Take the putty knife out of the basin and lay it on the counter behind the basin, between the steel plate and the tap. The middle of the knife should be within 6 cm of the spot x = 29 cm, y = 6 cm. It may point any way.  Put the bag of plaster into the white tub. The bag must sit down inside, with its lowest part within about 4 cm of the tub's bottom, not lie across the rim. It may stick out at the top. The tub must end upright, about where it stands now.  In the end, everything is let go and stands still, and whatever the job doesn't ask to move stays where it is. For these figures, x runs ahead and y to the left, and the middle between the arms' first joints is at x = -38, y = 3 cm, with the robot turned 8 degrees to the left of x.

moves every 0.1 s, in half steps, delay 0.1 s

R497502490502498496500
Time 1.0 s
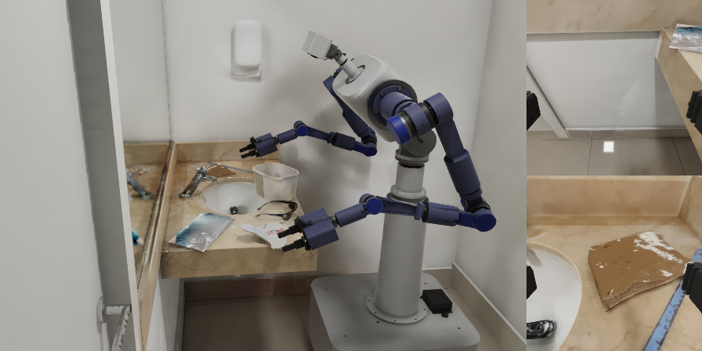C520 R480681801407534490489499599082e628681829 L517683589407536489489502599082e671670608

R496508483503494492500
R492510465506488483500
R487512446509484475500
R481510434511480473495
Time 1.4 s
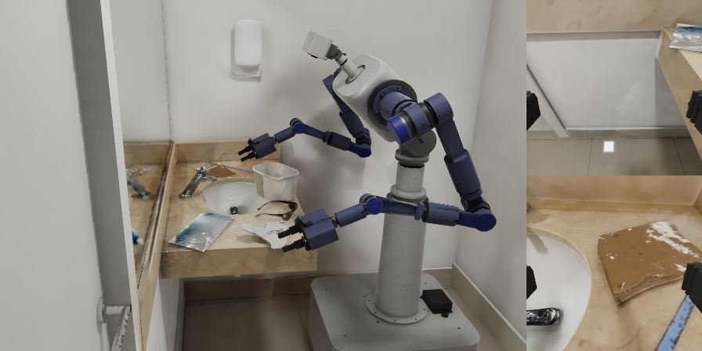C520 R478684794413546484481497598082e616684830 L517683589407536489489502599082e671670608

R478514423511476469495
R476512421511476467495
R478510423511476467500
R478510421511476467495
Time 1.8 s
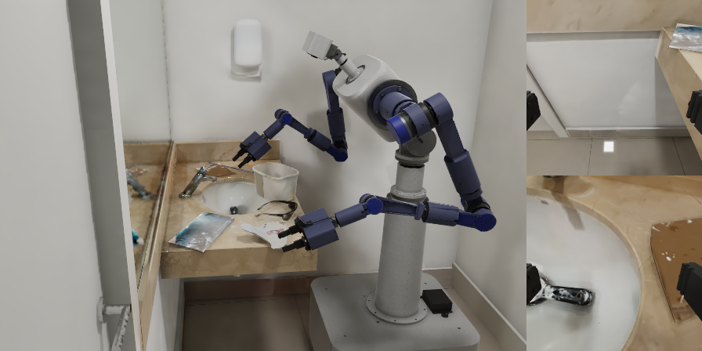C520 R474687776431568475461496592075e588687827 L517683589407536489489502599082e671670608

R476510421513476467500
R481512428513474469500
R484514436513472473500
R491516453512468481500
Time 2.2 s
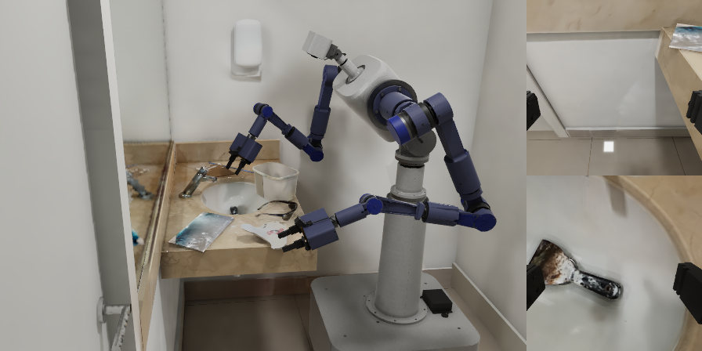C520 R470690761455585471443498582072e562683820 L517683589407536489489502599082e671670608

R497518468511466487500
R502524482511462491494
R505526492511460495494
R507528495511460495500
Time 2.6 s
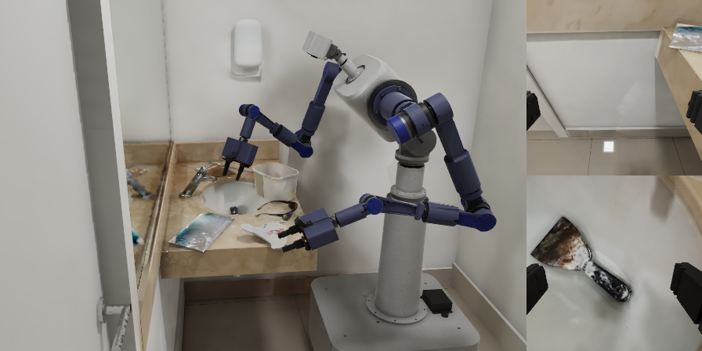C520 R470695756470590467421496561067e551679820 L517683589407536489489502599082e671670608

R507528493511458495500
R507526495511460495500
R507526495511460495500
R507528493513458495495
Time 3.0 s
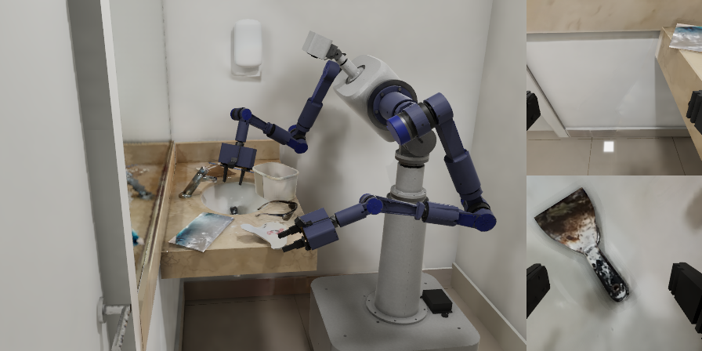C520 R472700755484593467405495532067e545674823 L517683589407536489489502599082e671670608

R507528493513458495495
R505528494511460495500
R505526494511460495500
R507524495511464495500
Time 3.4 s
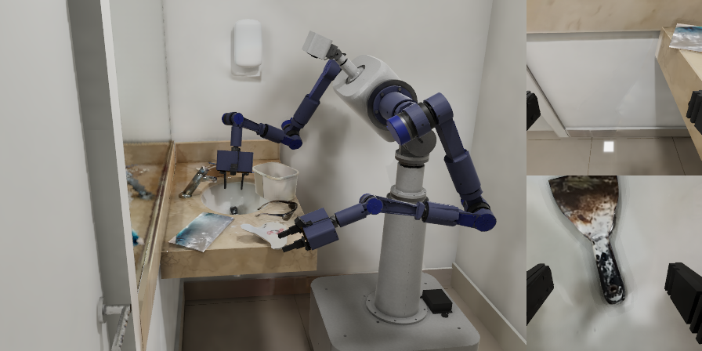C520 R473706754497596473400497499062e539670824 L517683589407536489489502599082e671670608

R505520494508470497500
R502514496506478497500
R502510498504488498500
R502506498
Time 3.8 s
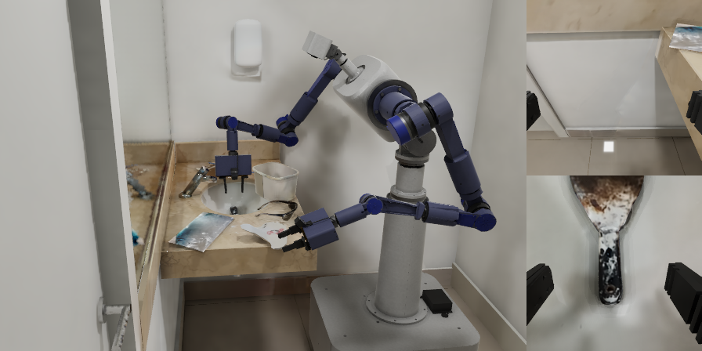C520 R474709753503597477402499482062e535667823 L517683589407536489489502599082e671670608

hold
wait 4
R500514500
R500526500
R504550500
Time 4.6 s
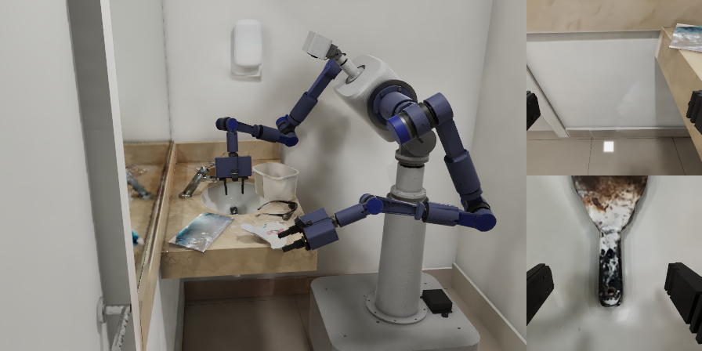C520 R474712753504597478402499482062e536668823 L517683589407536490489502599082e671670608

R506572501500498498500
R506578501
R504576500
R504560502
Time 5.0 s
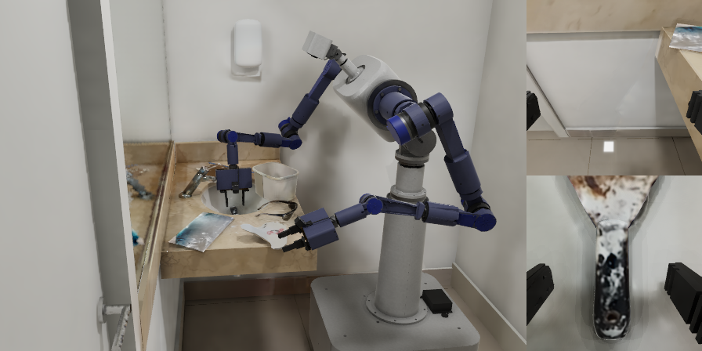C520 R475728753505597478402500481062e539671822 L517683589407536490489502599082e671670608

R502546500
R500530500
R502518500
R502508500500500500460
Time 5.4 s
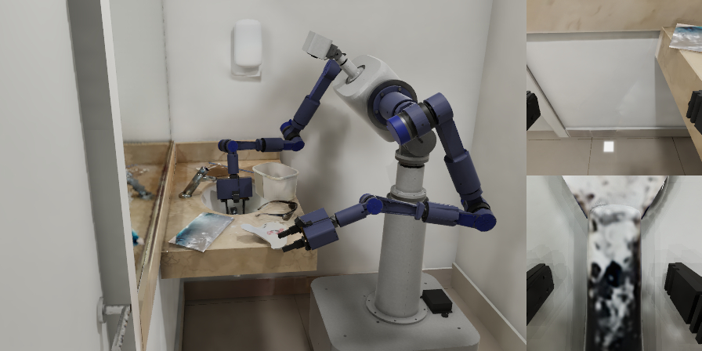C520 R475735753505597478402500481062e541672821 L517683589407536490489502599082e671670608

R500502500500500500460
R500500500500500500460
R500500500500500500467
R500500500500500500471
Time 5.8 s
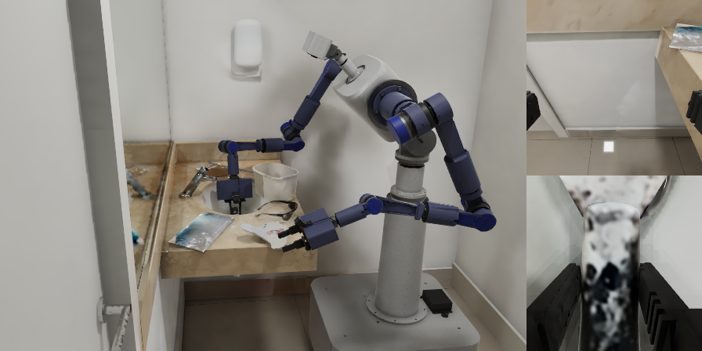C520 R475736753505597478402500481030e542672821 L517683589407536490489502599082e671670608

R500500500500500500471
R500500500500500500471
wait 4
R500488500
R500476500
R500450500
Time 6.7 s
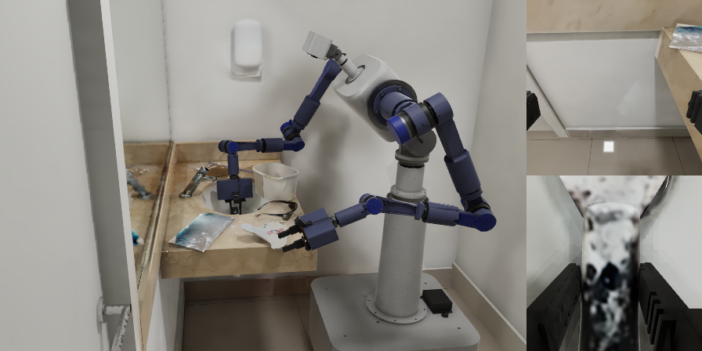C520 R476734753505597478402501481030e541672821 L517683589407536490489502599082e671670608

R498428498
R498408496
R499396492
R497392492
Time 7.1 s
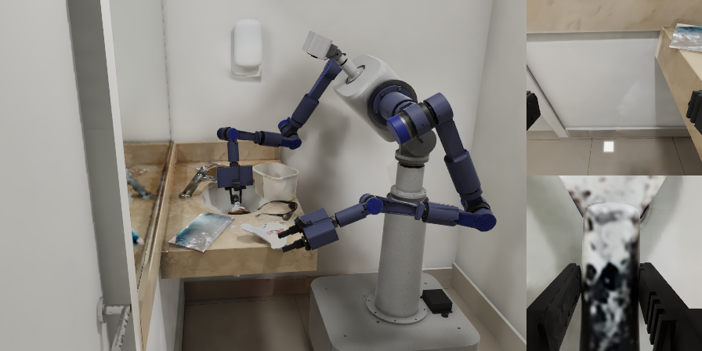C520 R476715752505597478402501481030e536668821 L517683589407536490489502599082e671670608

R499392492
R498402482500502500490
R497410472
R493432449500508502490
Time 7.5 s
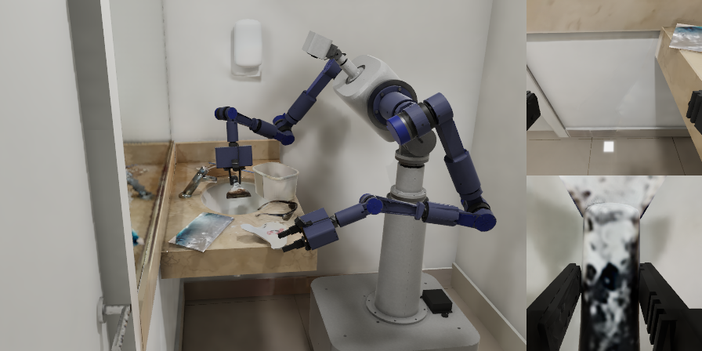C520 R476694749506598479402502482030e529663816 L517683589407536490489502599082e671670608

R489452431498514502490
R487474412498516500490
R486488398498518500490e482480424
R485492396498518500490e486478426
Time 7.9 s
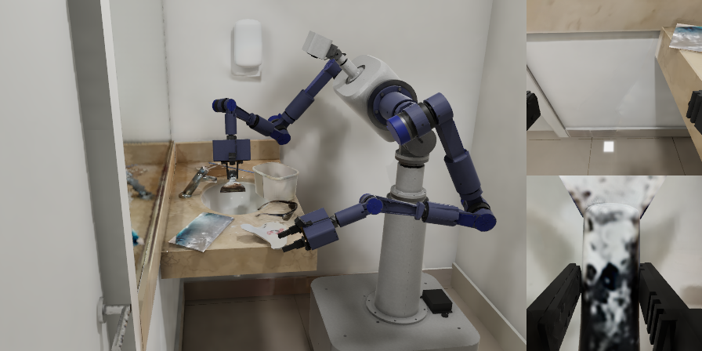C520 R473687731502597477400501495030e524659802 L517683589407536490489502599082e671670608

R480494401498520502490
R462504420498520502490
R444510440498516500490
R425520464498516500490
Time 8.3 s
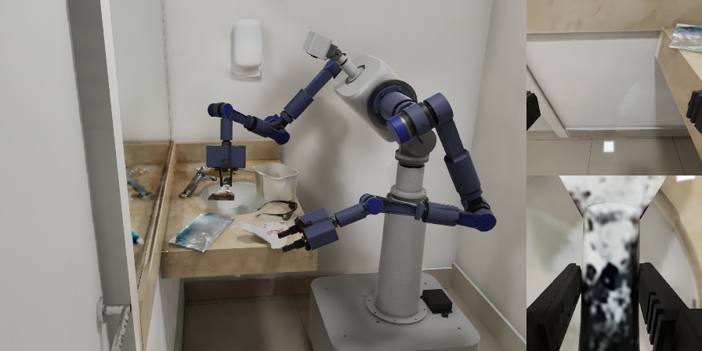C520 R465688714498597476400500509030e521653789 L517683589407536490489502599082e671670608

R409526483498518500490
R410528493498516500490
R416530497500514500490
R436532501500510500490
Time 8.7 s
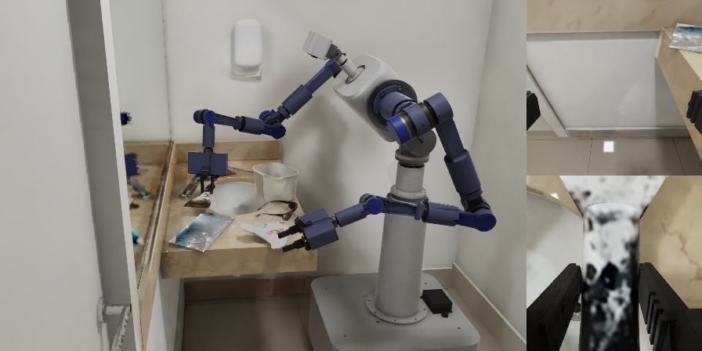C520 R445695712495597475402501522030e517645782 L517683589407536490489502599082e671670608

R455536505500506500490
R475534509
R489530509
R497524508
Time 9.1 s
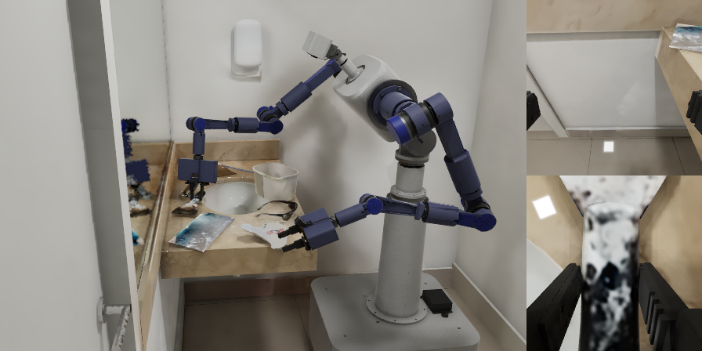C520 R439701713494597475403500524030e515641780 L517683589407536490489502599082e671670608

R497514506
R498506502
hold
hold
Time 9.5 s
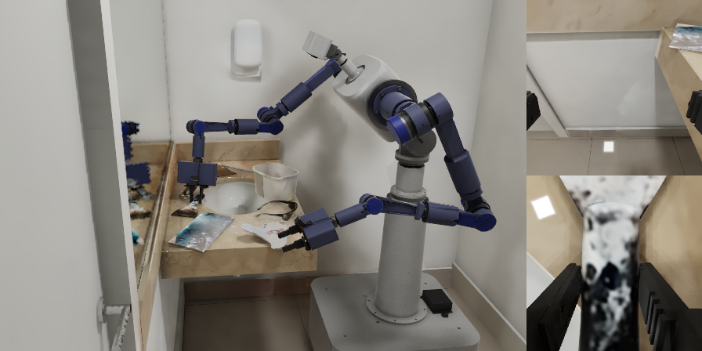C520 R439704713494597475403500524030e515642780 L517683589407536490489502599082e671670608

hold
R500500500500500500520
R500500500500500500520
R500500500500500500515
hold
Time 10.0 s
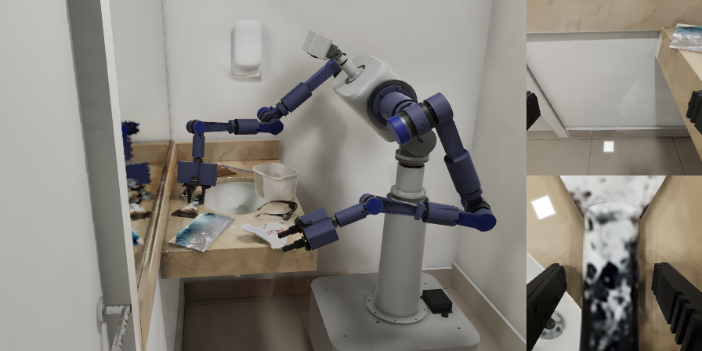C520 R439704713494597475403500524048e515642780 L517683589407536490489502599082e671670608

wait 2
R502490500
R504482500
R510468503
R516452504
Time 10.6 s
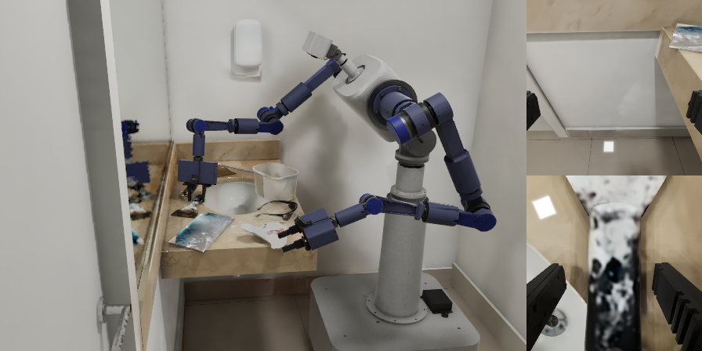C520 R440700713494597475403501524048e515642781 L517683589407536490489502599082e671670608

R531444507
R547440511
R561444514
R571452515
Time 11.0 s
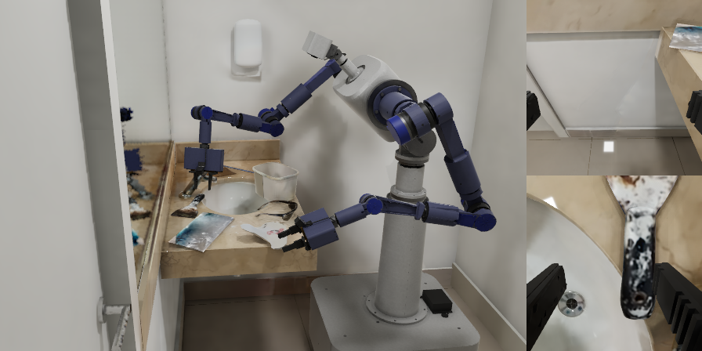C520 R449687716494597475403501524048e517646785 L517683589407536490489502599082e671670608

R565460515
R555470514
R537478508
R522488504
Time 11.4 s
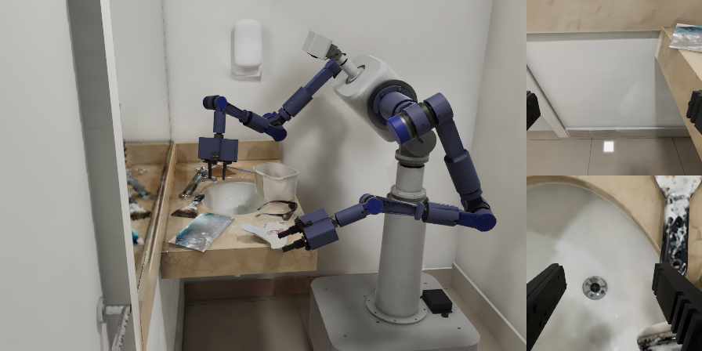C520 R461680718494597475403500524048e519651789 L517683589407536490489502599082e671670608

R512494503
hold
hold
hold
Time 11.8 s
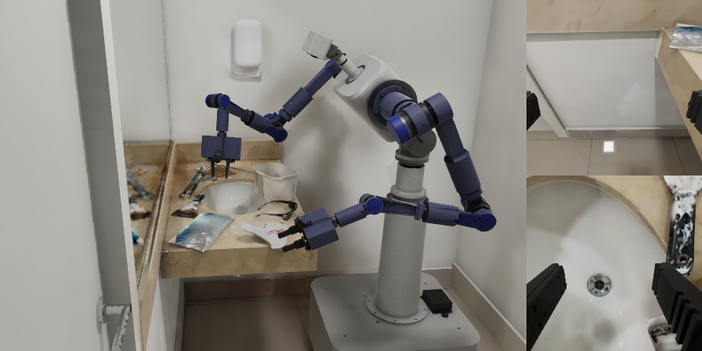C520 R462679718494597475403500524048e520653791 L517683589407536490489502599082e670671605

R503498512498504500500 L498500504502504496500
R504496524498508502500 L493500509503506490500
R509494551496512504509 L486500517506514481495
R516490574492518503509 L481500524513520473495
R518488594492522503511 L475500528513526467493
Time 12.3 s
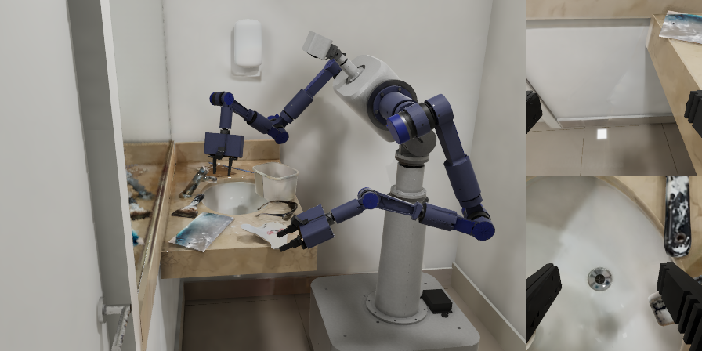C520 R465677728490595472406500533057e524658798 L515684593413549501499496600078e660673590

R521486605491524505508 L473498531514530463495
R521486609491526505512 L471494529514530461493
R521488607489526505509 L471494531516528463494
R520488599491524505509 L469492531517530468493
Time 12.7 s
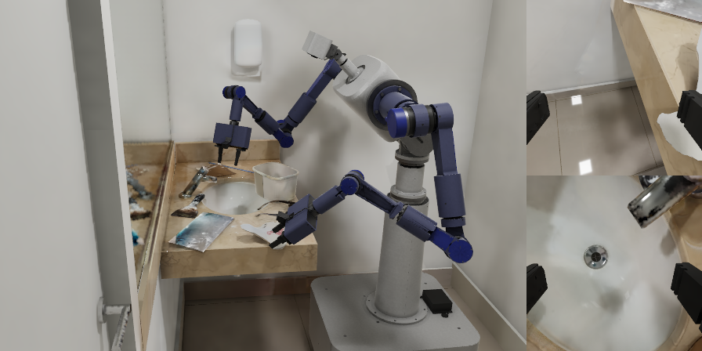C520 R469674751480592467414500551073e531666813 L510685601434570526517480596070e633676564

R517490586494520503506e532516576 L469492531521530472494
R510492557494514503505e522504563 L468492537529532477492
R508498537498508502500 L468490539534532481494
R504498519 L468492537538530486492
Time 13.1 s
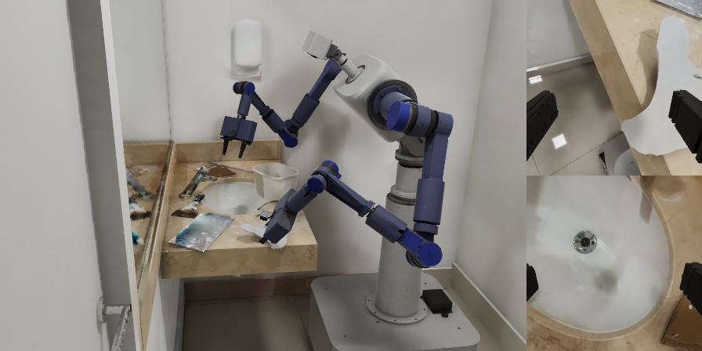C520 R472672764475591466420500560081e537669824 L504684609458572555533456583060e609673555

R500500504 L468494539540530486494
L470494537540530486492
Re498490522 L470492537539530488493
Re497490526 L472492535535528488493
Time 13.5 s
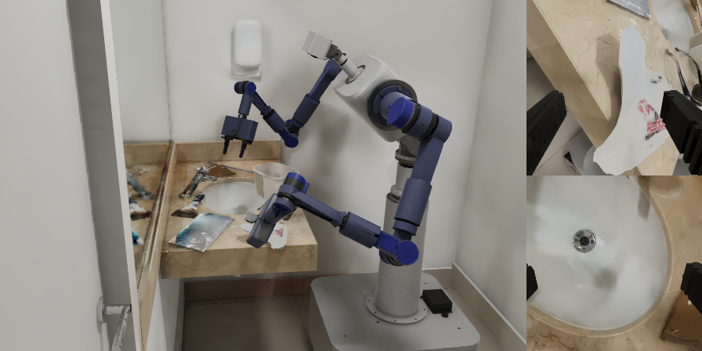C520 R472672765475591466421500561081e537669826 L498684616481555581544431558050e594673558

L477494532529524489495
L482494520521516494500
L489496513513510495500
L495498508506504497500
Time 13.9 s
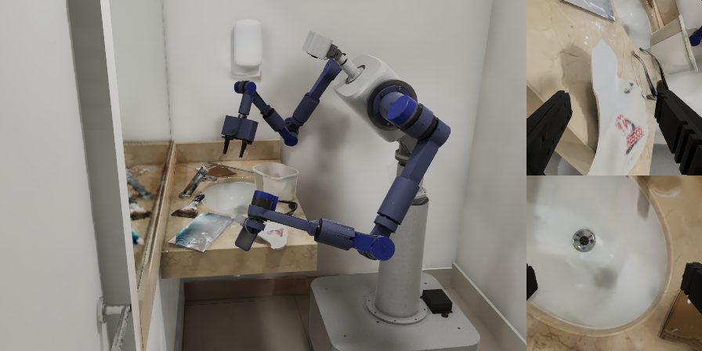C520 R472672765475591467420500561081e537668828 L494684621496542591546420539046e582672562

Re498492516
Re499494514
hold
hold
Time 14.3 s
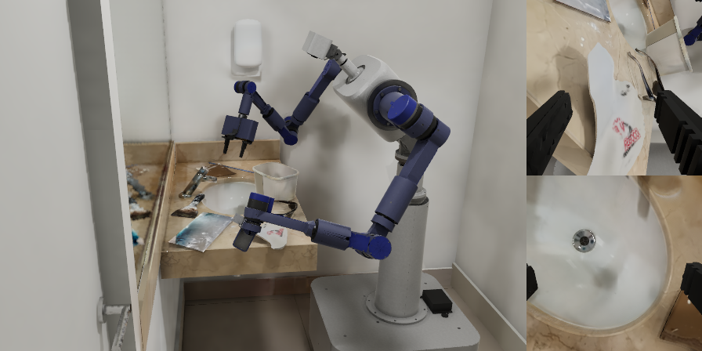C520 R472671765474591466420500561081e537667829 L494684622496541591546420538046e581672563

hold
L499506506
L499514512
L500524524
L500532536498500502500
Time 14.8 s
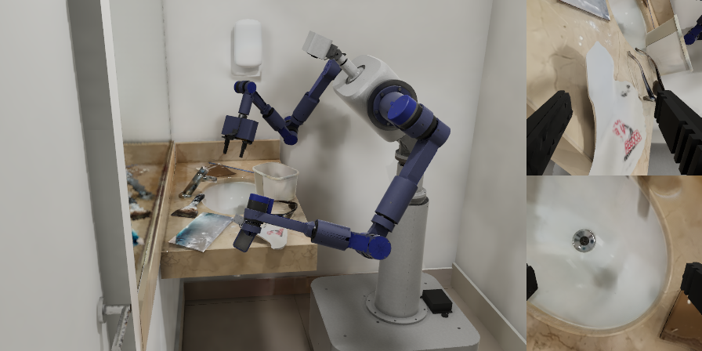C520 R472671765474591466420500560081e537667830 L494686625496541591546420538046e581673565

L500532542
L499528544
L500522540
L498516536
